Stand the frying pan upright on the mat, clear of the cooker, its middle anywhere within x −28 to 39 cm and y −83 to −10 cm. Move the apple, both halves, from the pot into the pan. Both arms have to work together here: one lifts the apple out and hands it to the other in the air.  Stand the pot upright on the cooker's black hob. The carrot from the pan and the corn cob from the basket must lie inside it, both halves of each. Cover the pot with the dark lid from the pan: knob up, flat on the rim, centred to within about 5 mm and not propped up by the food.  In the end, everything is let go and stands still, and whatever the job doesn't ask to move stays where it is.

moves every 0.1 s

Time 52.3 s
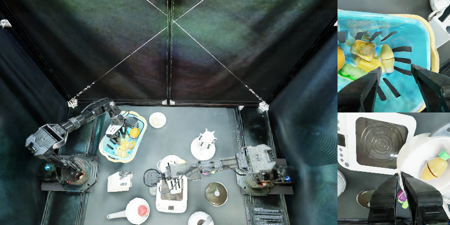C564 R512778293500600504481496598003 L445778341519582446470453417046

R506501439501486502498 L499501498
R505506449501489502498
R502509466501493502498
R501510478501496501498
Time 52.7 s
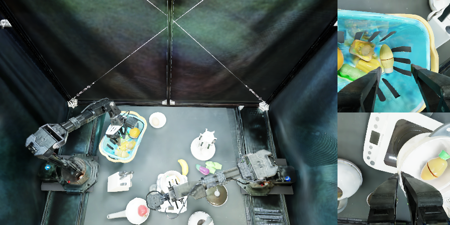C564 R514780277498600505468495595003 L445778341519582446470453417046

R500506489
R500504493
R500502495
R500501496
R500500496
R499501496
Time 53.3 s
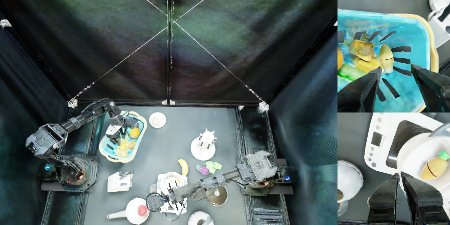C564 R514782276498600506468494595003 L445778341519582446470452417046

R500500496
R500500497
hold
hold
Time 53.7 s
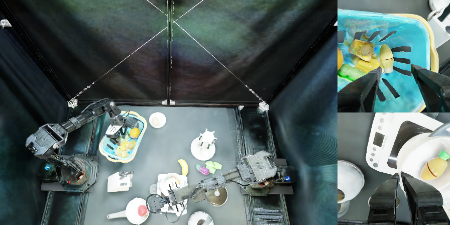C564 R514782275498600506468494594003 L445779341519582446470452417046

hold
R500506500 L500507498
R499513499 L500514496
R500519499500499500498 L500526492499501499500
R501521500 L500534489
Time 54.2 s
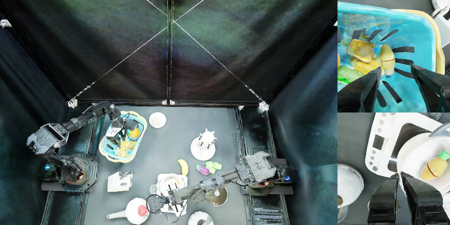C564 R513786275497600505468494594003 L444784339519581445470452418046

R501518500 L499538487
R501513500 L499537487
R501508500 L498535487
R501504500 L498533488
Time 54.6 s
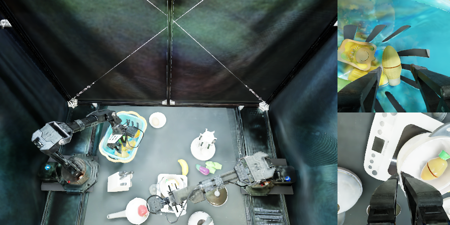C564 R513789274497600506467494594003 L443797335520581445470452418046

R501502500 L497528489
R501503501 L498523491
R501503500 L499516493
R501503501 L499512494
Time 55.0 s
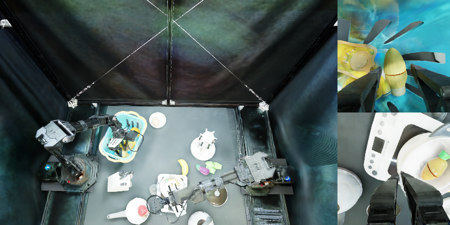C564 R513790274497600506467494594003 L444804333521581445469452418046

R501502500 L498508496
R501502501 L497506498
R501502501 L496505498
L496504497
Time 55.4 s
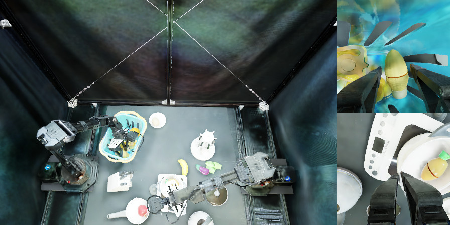C564 R513790274497600506467493594003 L444805333521581445469452418045

L495504497
L495504498
L495504498
L496504497
R500501501500501500525 L496504497500502502483
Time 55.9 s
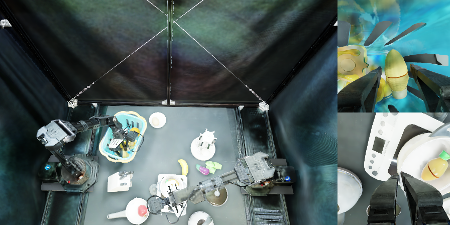C564 R514790274497600506467493594006 L444805333521581445469452418042

R500501500500501500525 L496504497500502502483
R499498500500500501518 L496503497500502502490
R498497500 L497502498500501501493
R498497500 L497502498500502501493
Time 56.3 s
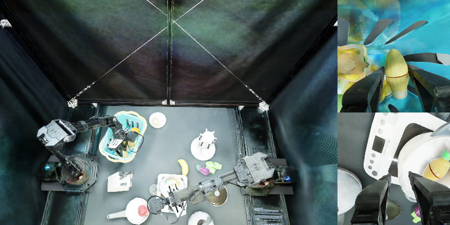C564 R514791274497600506467494594026 L443805333520581445469452418035

R499497500 L497503498500501501493
R499497501 L497502497
R499497500 L497502498
R499497500 L498502498
R500497500 L498502498
R499497500 L498502498
R499496500 L497502498
R500497500 L497502498
L498502498
L497502497
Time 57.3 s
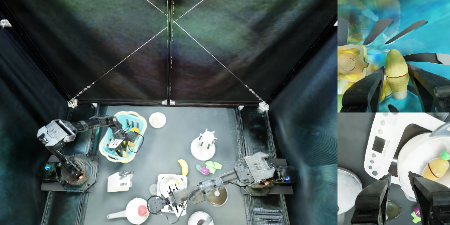C564 R514790274497600506467494594026 L443805333520581445469452418035

L498502498
L497502498
R500498500 L499499499499501501465
R500496500 L501496501
R504486501499501500500 L503489503
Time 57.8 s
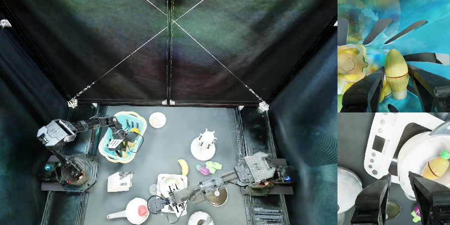C564 R514790274497600506467494594026 L443805332519581444469451418035

R506475500499502502500 L504482507
R520470502498504504523 L508469511
R533469504497505505523 L510459516502500498490
R551481505497506506514 L511450519503500498490
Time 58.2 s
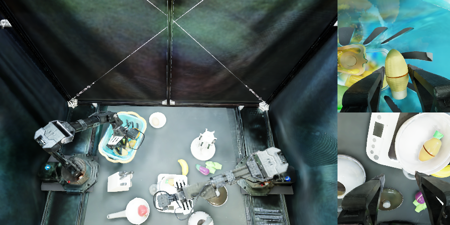C564 R522779276492600504473494596048 L444796334516580443470449420035

R562494505496507507500 L512446521503500498490
R569509504496507507500 L516443519504500497490
R572520504497507507500 L518442515505499496490
R571529504497507506500 L528446503508499495490
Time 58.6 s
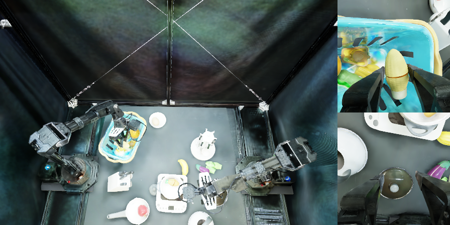C564 R546780279482598499485498599049 L448780339517582445471451418035

R569535505497506506500 L536450490510500494490
R559537505498505505500 L546462473512501494490
R551538505499504504500 L551471463513501493490
R535531503 L554481457514501492490
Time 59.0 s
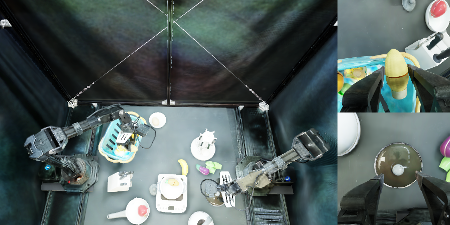C564 R566790281473596497494502600049 L461771329518587454470461413035

R523525502500500500500 L555486454514501492490
R513518502 L555491452514501492490
R507511501 L555493451513501492490
R504508500502499497500 L555499450512500492490
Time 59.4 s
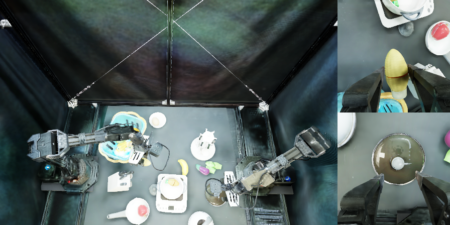C564 R569793281472596496495503600049 L478771311522592468468476408035

R504508500503499497500 L554502450512500493490
R503508500503498497500 L554504450512501492490
R503508501502498497500 L554505451512501492490
R502507501502499497500 L548505457510500492490
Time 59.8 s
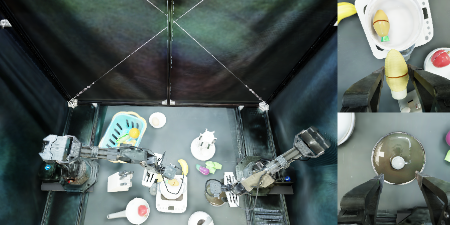C564 R570795281473596497495502600049 L494777294525595481467490406035

R501504500 L544504462508501493490
L533501474505500494490
L525497483503500495490
L517491492501499494490
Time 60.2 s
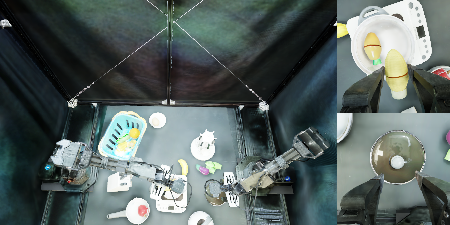C564 R570796281474597498494501600049 L501782285526596488466497406035

L513488496500500494490
L511486498500500495490
L509486498499500496490
L509486498499500495490
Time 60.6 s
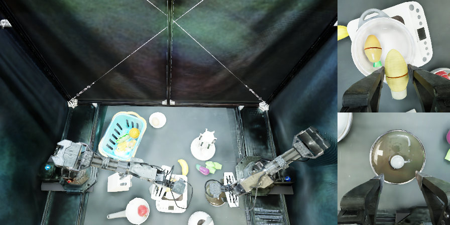C564 R570796281475597498494501600049 L502782285527596488466498406035

L508486498499500495490
L507487499500500496490
L504490498
L502493499
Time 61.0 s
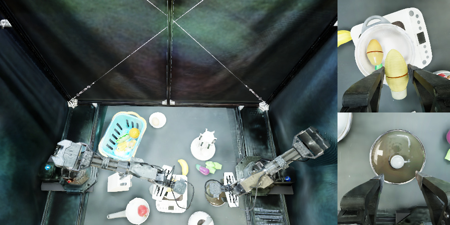C564 R570796281475597498494501600049 L504780285529595488466498406035

L501495499
L500496500
L500496500
L500498501
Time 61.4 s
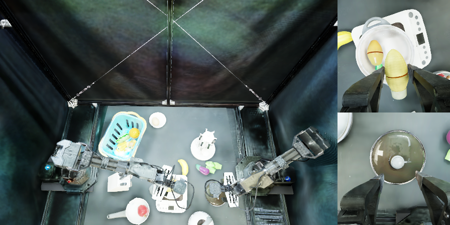C564 R570795281475597498494501600049 L504779284530595488466499406035

hold
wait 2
R499506500 L503506500500499500490
R497510499500499501500 L507512500500498499490
R495519500 L510523499
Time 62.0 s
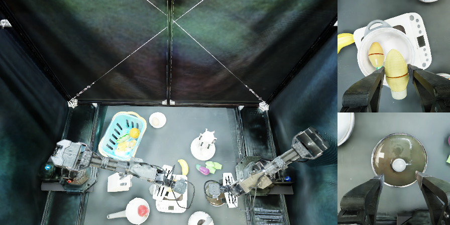C564 R568797280473596497494501600049 L506779284533594488468499405035

R495527501 L512532499
R498527503501499499500 L510536498
R499523504 L508535498
R501517505 L505528499
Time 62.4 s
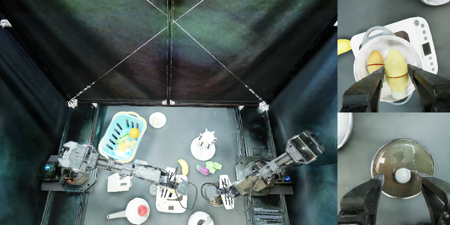C564 R566804279473596497491501600049 L510787284533594488468499405035

R503514505 L503522499
R504509506 L501516499
R505506506 L499514500
R505505506 L499512500
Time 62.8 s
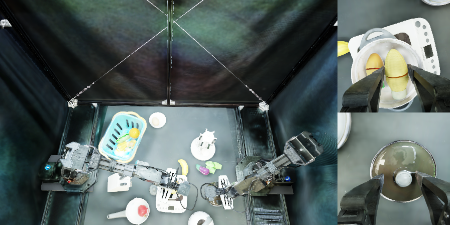C564 R566805279472596496491501600049 L510789283533594488468499405035

R505505506 L498512500
R505505505 L498512500
R504503504 L498512500
R502502502 L498509500
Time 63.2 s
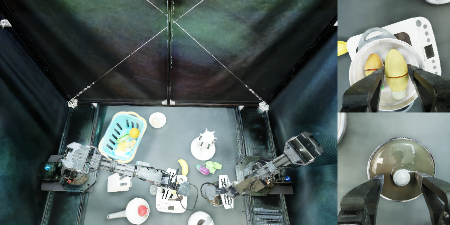C564 R567806280473596497492501600049 L510791283532594488468499405035

R501501501 L499505501
R500501501500500500468 L499503500500500501514
R500500500500500500468 L499503501500500500511
R500500500500500500480 L499502500500500500509
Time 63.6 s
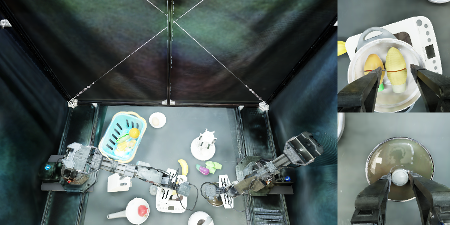C564 R567807281473596497492501600027 L510792283532594488468499405045

R501500500500500500492 L499501501
R501500501500500500492
R500500500500500500492
hold
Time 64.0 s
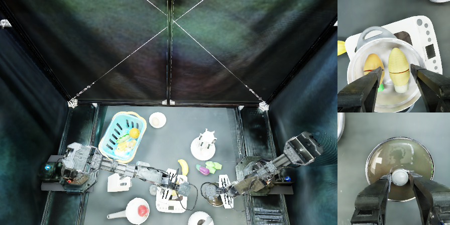C564 R567807281473596497492501600027 L510792283532594488468499405045

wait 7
R501497500 L499497500
R501495500 L498496501
R499484500 L496487502
R498473500 L493478502
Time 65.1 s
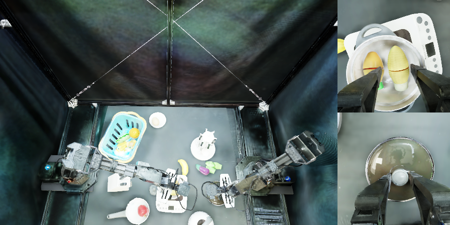C564 R568805282475597499493500600027 L509791284531594489468499405045

R487458500499498501490 L486465504499498498500
R477447501498498502490 L479456506499498497500
R461443503498499502490 L468449508499497495518
R450443505 L461447510499496494518
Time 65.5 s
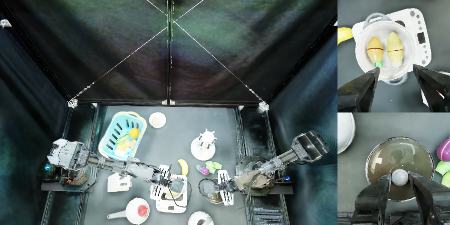C564 R561789283475597498489500599027 L501777286534593488471499404057

R439448506498499502490 L452450511498495493510
R434454507498498502490 L446454510498495493500
R429462508499498502490 L442460510499495493500
R427467508499498503490 L440465509499496494500
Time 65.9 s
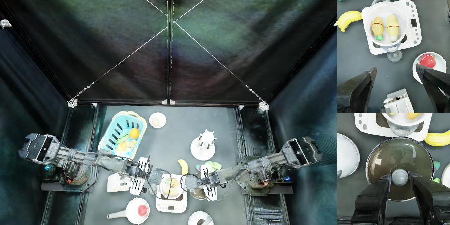C564 R540776286476597497486500599027 L482761289543589489477498403062

R432475507499498503490 L444475509499496496500
R438479506499499503490 L451482510500497497500
R455486504499499503490 L465490507
R468490502498499503490 L477496505501499500500
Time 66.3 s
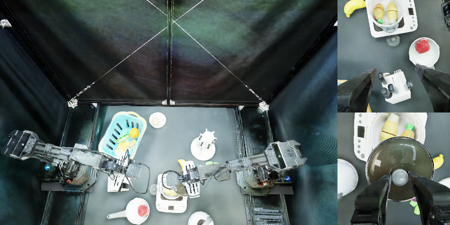C564 R523773289476597497485500599027 L466753292548587489481498402062

R480490500499499503490 L489501502
R487490499499500503490 L496503501
R491489498499500503490 L500504500
R493490499499500503490 L501505500
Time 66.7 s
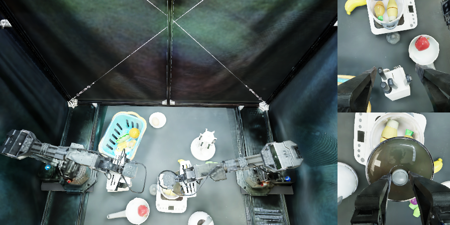C564 R520773289477597496485500599027 L464752292548587489481499402062

R493489498499500504490 L501505500
R493489499499500504490 L502504500
R494491499499500503490 L502504499
R496492499 L502505500
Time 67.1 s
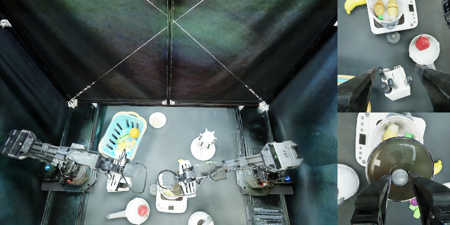C564 R519771289475597496485500599027 L464753292548587490481499402062

R498496500 L501503500
R500497501
R500497500
R500498500
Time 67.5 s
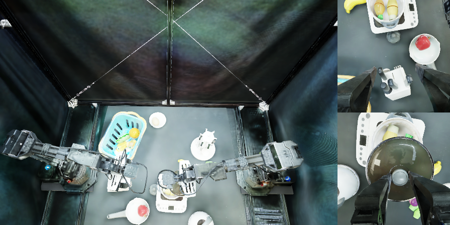C564 R519771289474597496485500599027 L464753292547588490481499402062

hold
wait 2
R493503499
R487507498
R478517496
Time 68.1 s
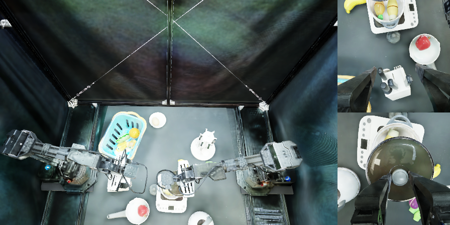C564 R516771288473596495485500599027 L464753292547588490481499402062

R472525496
R478530496501499499490
R486530498
R494524498
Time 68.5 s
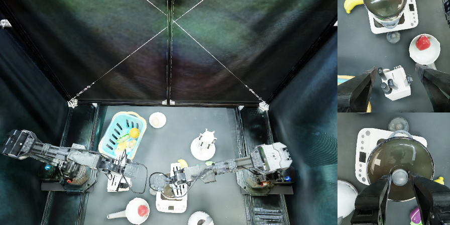C564 R508777287471596495485500599027 L464753292547588490481499402062

R499521499
R503518500501500497490
R505514500501500496490
R506512499501500496490
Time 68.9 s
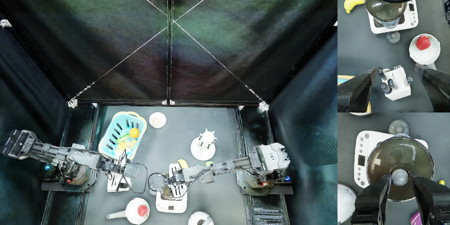C564 R507779287471596495484500599027 L464753292547588490481499402062

R506512499501500497490
R505510499
R505511499500500497490
R504509499
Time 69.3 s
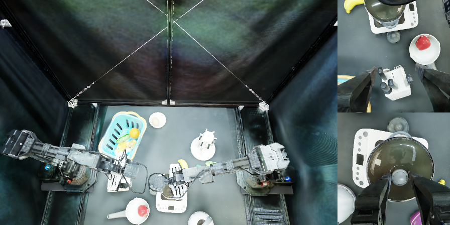C564 R508781287472596496484500599027 L464753292547588490481499402062

R503505499
R502503500
R501502499
hold
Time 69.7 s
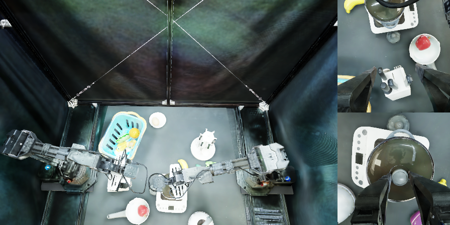C564 R508782287473596496484500599027 L464753292547588490481499402062

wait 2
R501501500
R502501500
R501502499
R499502499
R499503499
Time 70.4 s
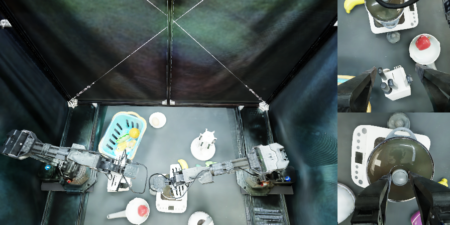C564 R509783287474596496485500599027 L464753292547588490481499402062

R499504499
R499503499
hold
hold
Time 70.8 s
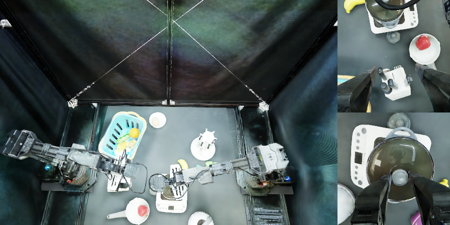C564 R509784287474596496485500599027 L464753292547588490481499402062

hold
R499500500500500500519
R499500500500500500519
R500499500500500500514
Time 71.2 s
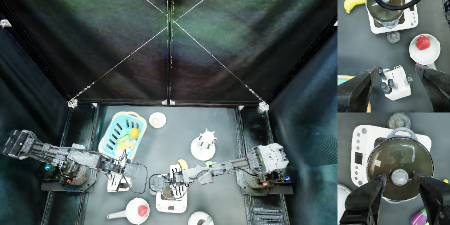C564 R509784287473596496484500599043 L464753292547588490481499402062

R499499501
hold
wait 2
R500493500
R499487501
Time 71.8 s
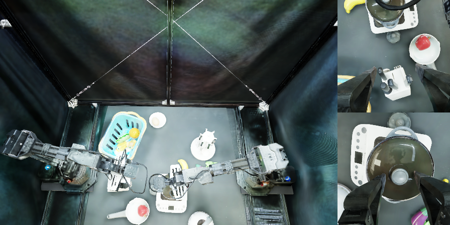C564 R509784287474597496484500599044 L464753292547588490481499402062

R502478501500500503500
R505470502499500506500
R518461503499500509518
R530458505498500511518
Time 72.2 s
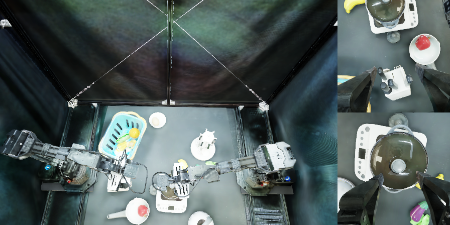C564 R513775288469595495485500599056 L464753292547588490481499402062

R544461506498500513511
R552467508498500514500
R552477507498500512500
R547485506498500510500
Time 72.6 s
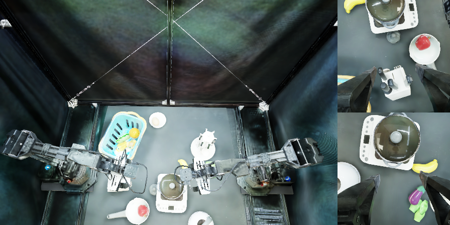C564 R530764290454589493485500599062 L464753292547588490481499402062

R534493504499500506500
R523498503500500503500
R512502501
R505503501
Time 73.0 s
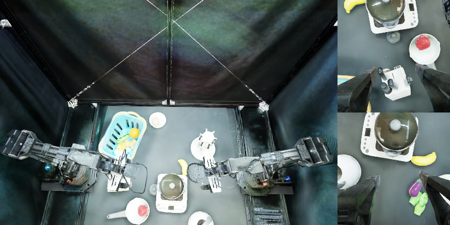C564 R537762291450586492485500599062 L464753292547588490481499402062

R501503501
R500503500
R500503501
R501503500
R500503500
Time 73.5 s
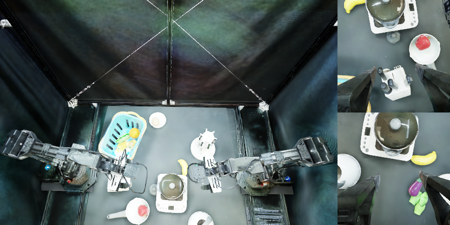C564 R538762291451587492485500599062 L464753292547588490481499402062

hold
hold
hold
hold
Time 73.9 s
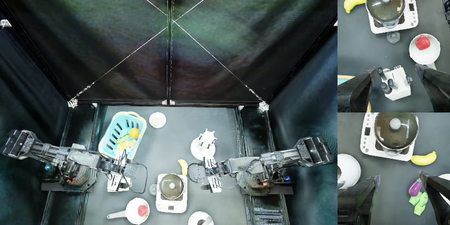C564 R538762291450587492485500599062 L464753292547588490481499402062

hold
hold
hold
hold
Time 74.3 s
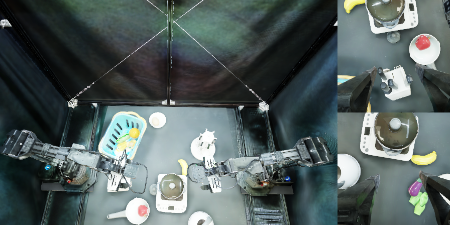C564 R538762291451587492485500599062 L464753292547588490481499402062

hold
hold
hold
hold
